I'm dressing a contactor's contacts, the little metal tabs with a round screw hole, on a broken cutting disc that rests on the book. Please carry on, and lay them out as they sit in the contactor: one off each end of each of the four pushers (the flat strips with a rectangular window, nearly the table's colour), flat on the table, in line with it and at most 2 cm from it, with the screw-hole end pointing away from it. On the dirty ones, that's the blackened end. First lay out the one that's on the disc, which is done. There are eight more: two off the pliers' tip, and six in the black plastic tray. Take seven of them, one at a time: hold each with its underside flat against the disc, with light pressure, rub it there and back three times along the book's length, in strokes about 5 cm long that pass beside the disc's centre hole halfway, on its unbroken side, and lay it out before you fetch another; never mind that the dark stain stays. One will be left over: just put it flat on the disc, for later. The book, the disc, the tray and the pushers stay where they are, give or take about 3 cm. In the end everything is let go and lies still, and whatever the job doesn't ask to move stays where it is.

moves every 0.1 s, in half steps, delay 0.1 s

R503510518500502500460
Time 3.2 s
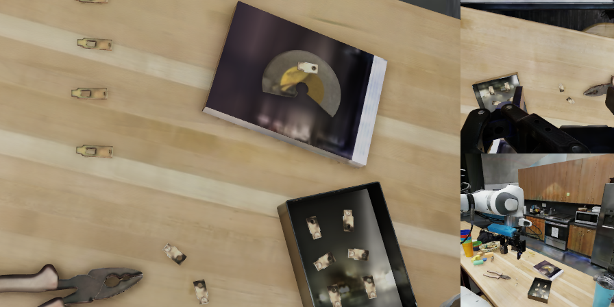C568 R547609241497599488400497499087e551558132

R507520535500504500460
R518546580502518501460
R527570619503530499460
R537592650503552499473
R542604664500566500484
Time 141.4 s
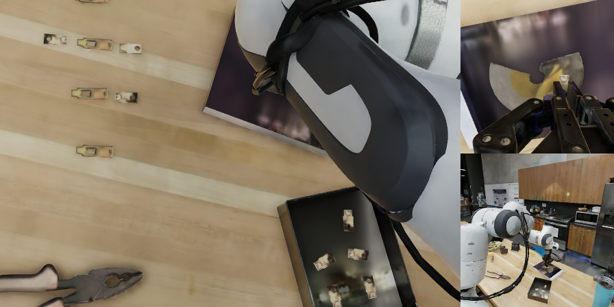C568 R557669329499600501411498546011e551555219

R534508513
R534508513496498495490
R532508512496496495490
R533508510496496495490
R530508508496496495490
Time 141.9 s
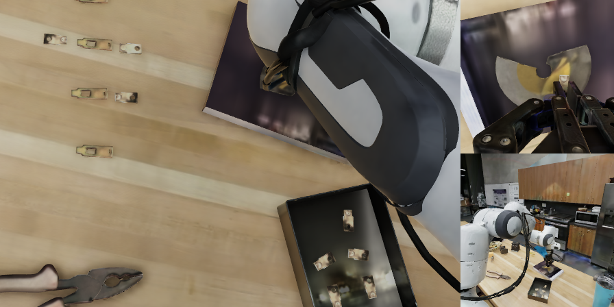C568 R560669330499600501411498546011e552555219

R525508508495498497490
R524508507495498497490
R519508507495498497490
R500500500500500500490
hold
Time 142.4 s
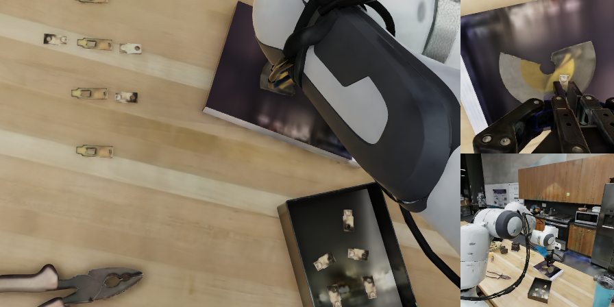C568 R561669330499600501411498547011e552556220

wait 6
R512504495498516499490
R523508488497534498490
R534508483497548498490
R544506477495554497490
R549506473497556498490
R551506470497558498490
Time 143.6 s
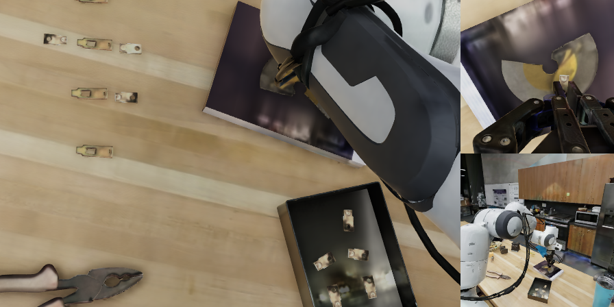C568 R565669330499600502426499567011e553556220

R545504467496560500490
R540504463496560500490
R532504466496560500490
R525504466497558501490
R500504477497558501490
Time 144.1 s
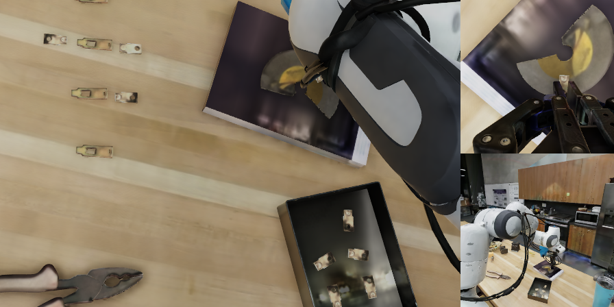C568 R571669328500600501451499587011e553555219

R476502486497560501490
R444502500497558501490
R418502512496556502490
R423502512496542502490
R431502515496544502490
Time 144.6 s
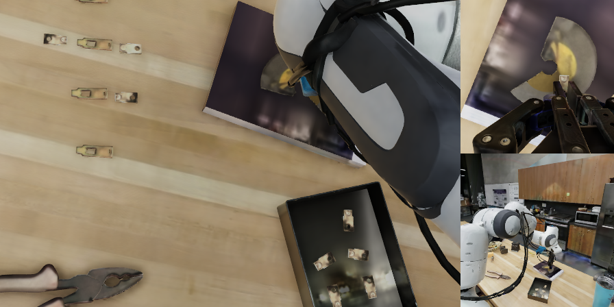C568 R566669328501600501484499599011e552555219

R444502516496548502490
R480504507496554502490
R511504497496558502490
R547504484496550502490
R572504473496540502490
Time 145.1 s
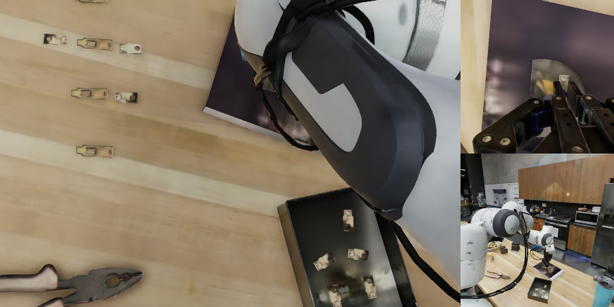C568 R560669329501600502513498599011e550555219

R568504471496528502490
R562502467496518502490
R551502465496512502490
R518502474496508502490
R489502484496504502490
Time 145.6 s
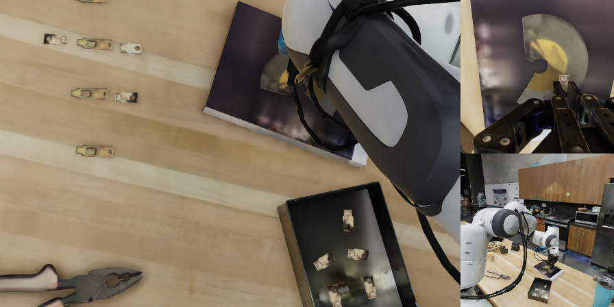C568 R571669327501600501527498596011e551555219

R461502495
R446502501
R439502505
R439502508
R448502509496504502490
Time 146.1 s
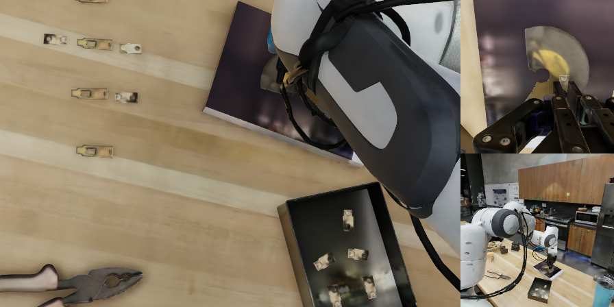C568 R566669327501600501526498596011e550555219

R460502509496504502490
R467502508496504502490
R471502510496504502490
R471502513496504502490
R470502515496504502490
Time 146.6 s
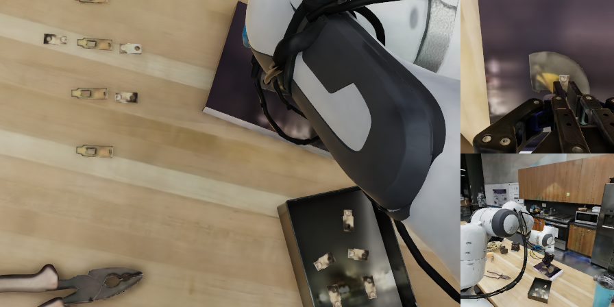C568 R561669328500600502526498596011e549555219

R473504514496504502490
R478504513495504501490
R482504510495504501490
R485504510495504501490
R488506509495504501490
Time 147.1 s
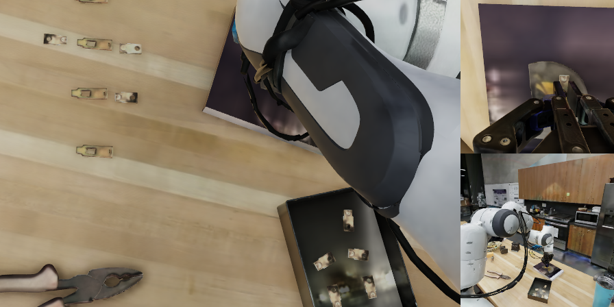C568 R559669329500600502526498596011e549555219

R500500500500500500490
hold
hold
hold
hold
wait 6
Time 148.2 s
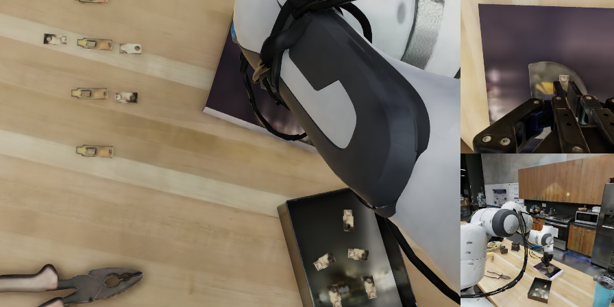C568 R559669329501600501526498597011e548555219

hold
R500494500
R500488500500498500490
R489480498500488500490
R479470497500478500490
R456466492500464500490
R437462488499454502490
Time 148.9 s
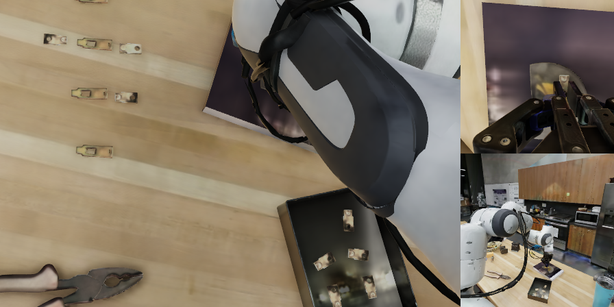C568 R558669329501600501520498598011e548555219

R417462483499440502490
R406464474497430501490
R402468470498418499490
R404472466497410498490
R407474465498400496490
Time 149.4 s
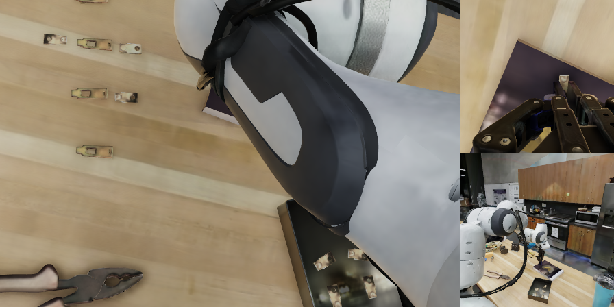C568 R542668328498600501479498598011e545554217

R411474466499394495490
R415474466500386493490
R417474467500382493490
R417472467501376491490
R418472470501374491490
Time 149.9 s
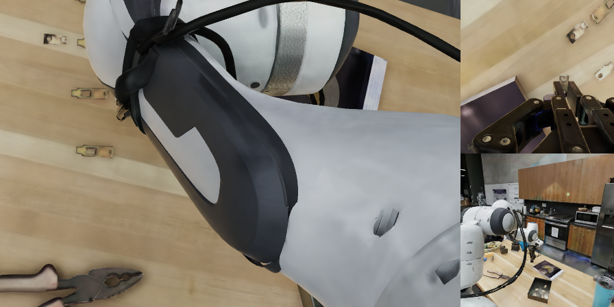C568 R523668324497600500421498561011e542554216

R418472470502372492490
R419472473502372492490
R420474474503372490490
R421474476503374490490
R427478482505376491490
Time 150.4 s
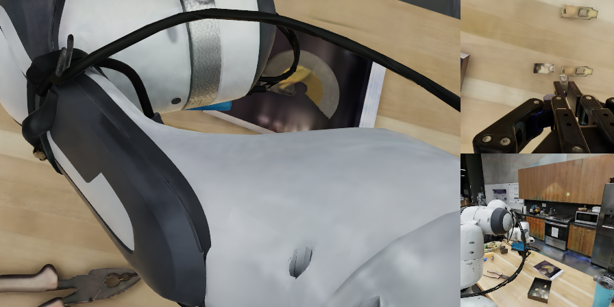C568 R505668319498600499401498484011e539554215

R434480486505378491490
R447486494507384492490
R456492500507388492490
R469500505508396495490
R478508510508402495490
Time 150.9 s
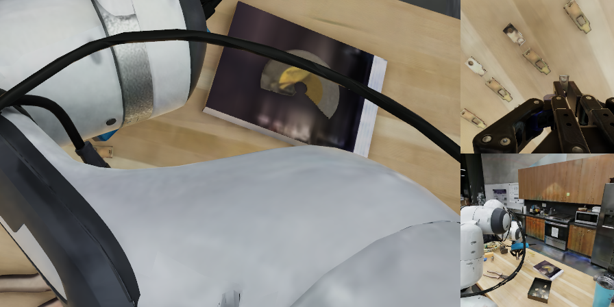C568 R492668315499600500440500420011e537554215

R490512513508412495490
R499514513508420495490
R506510513505432496490
R509504512505442496490
R509500512505458496490
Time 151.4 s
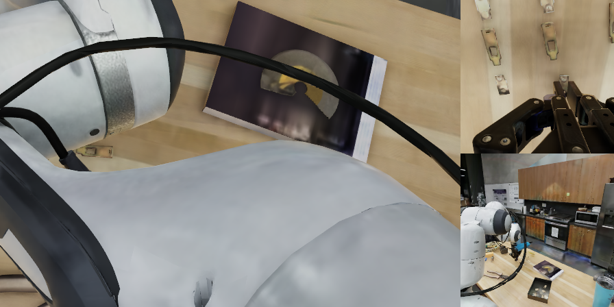C568 R489672315498600501488501401011e537555217

R507496511507470497490
R506494510507482497490
R507494509505488496490
R507492509505492496490
R507492511505494496490
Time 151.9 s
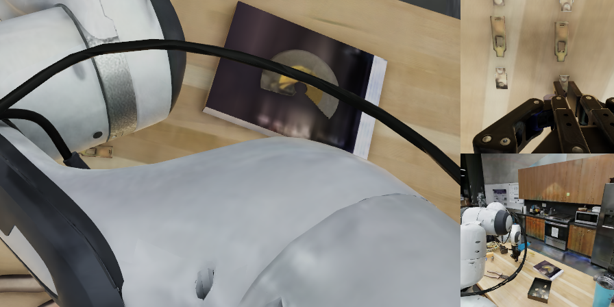C568 R489674315498600502503502400011e537556218

R507490511505496496490
R507490511505496496490
R507488511505498496490
R507488511505498496490
R504488509
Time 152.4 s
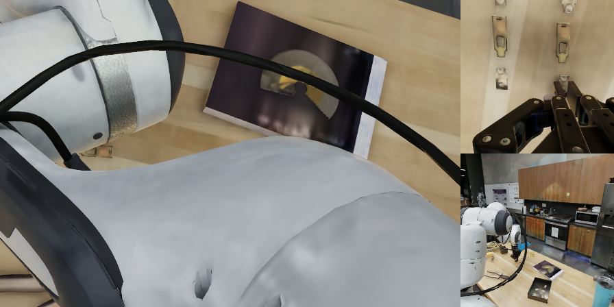C568 R489674315499600502505502400011e537556218

R503490507
R500490504
R498492503
R499492502
R499494502
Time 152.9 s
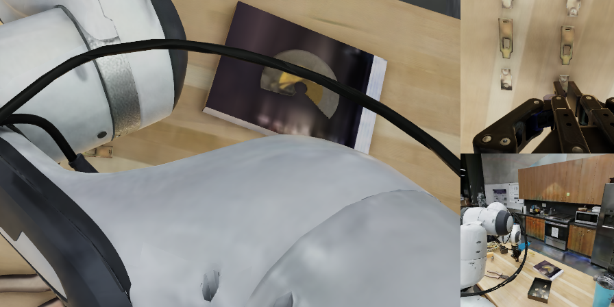C568 R489673316499600504505504400011e538556218

R500496500
R501496498
R502498497
R502498497
R502498497
R502498497
R502498497
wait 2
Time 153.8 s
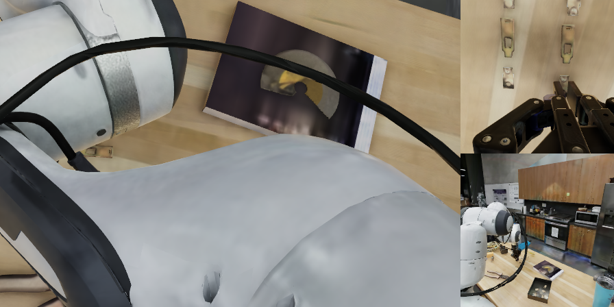C568 R489673317499600504505504400011e538556218

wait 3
R500506500
R500512500
R500514500
R500516500
R500516500500500500514
R500516500500500500511
R500516500500500500511
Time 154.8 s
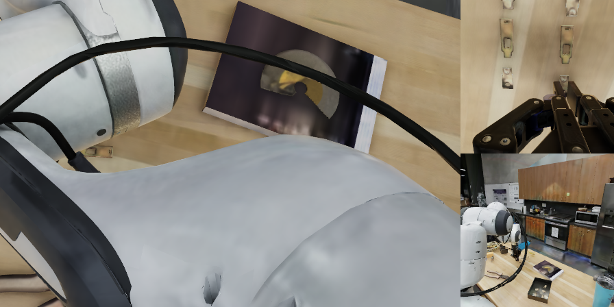C568 R490673316500600504505504400015e538556218

R500516500
R500516500
R499512502
R496508502
R495502504
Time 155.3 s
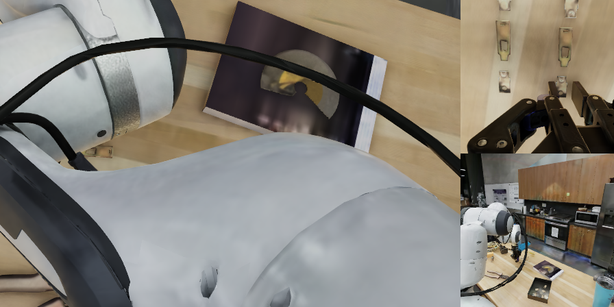C568 R490674316500600503505503400022e538556219

R496500502
hold
hold
R502486501500500500507
R503474499500502500507
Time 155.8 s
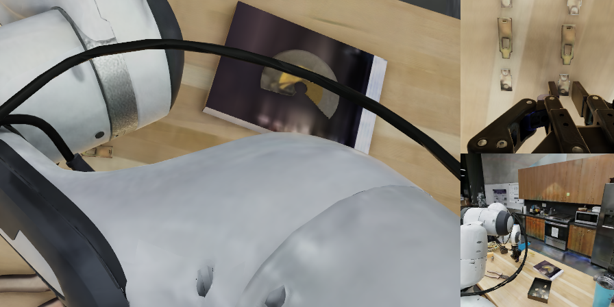C568 R489675316500600504505504400022e538556218

R503458499500508500507
R504444498500514500500
R516426489499526502500
R527416479497536501500
R546418462497548501500
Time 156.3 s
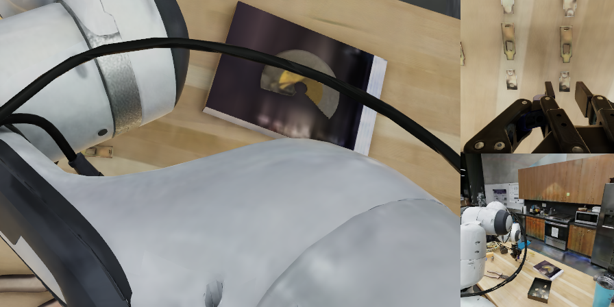C568 R490670317500600505497505400029e538555216

R560428445496556502500
R572450429495566504500
R581466418495574504500
R584478413495582504500
R584484413497588505500
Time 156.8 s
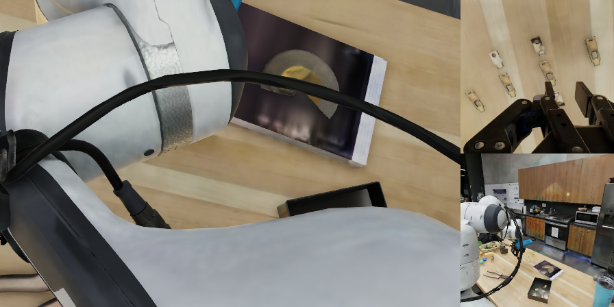C568 R502661312503600506459507409029e541550206

R585486416499596506500
R583486419499602506500
R584486422500606507500
R582484425500610507500
R582484425501616505500
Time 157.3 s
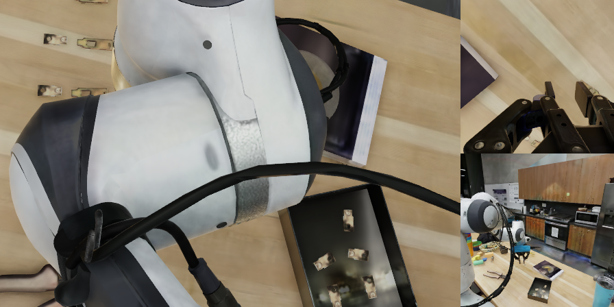C568 R518661300506600502413507451029e544546194

R582484425501620505500
R580484424501622505500
R578484423501624505500
R579484421501626505500
R579484421500628507500
